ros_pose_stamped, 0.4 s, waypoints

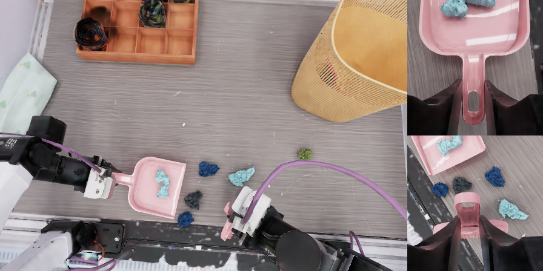R 108 -67 201, 36 72 -59, 86 -50 -9, 22. L 159 214 98, -10 -75 -65, -99 14 -1, 25. Camera 161 -1 751, 18 1 -98, 7 -100 0
right_pose: {position: {x: 0.1084, y: -0.0673, z: 0.2008}, orientation: {x: -0.782, y: -0.429, z: -0.370, w: 0.259}}
right_gripper: {position: 0.0217}
left_pose: {position: {x: 0.1586, y: 0.2142, z: 0.0976}, orientation: {x: 0.593, y: -0.689, z: 0.278, w: 0.310}}
left_gripper: {position: 0.0251}

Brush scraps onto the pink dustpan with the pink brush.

right_pose: {position: {x: 0.0852, y: -0.0259, z: 0.1990}, orientation: {x: -0.688, y: -0.431, z: -0.493, w: 0.314}}
right_gripper: {position: 0.0000}
left_pose: {position: {x: 0.1429, y: 0.2103, z: 0.0711}, orientation: {x: 0.579, y: -0.712, z: 0.250, w: 0.307}}
left_gripper: {position: 0.0000}
